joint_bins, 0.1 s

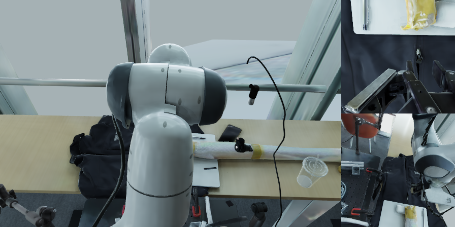R joints -5 24 6 -122 -4 149 -87, 572 8 132, -1 0 -100, -100 -1 1, 34. Camera -135 -38 978, 71 4 -70, 5 -100 0

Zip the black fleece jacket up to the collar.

128 129 128 128 128 129 129 98
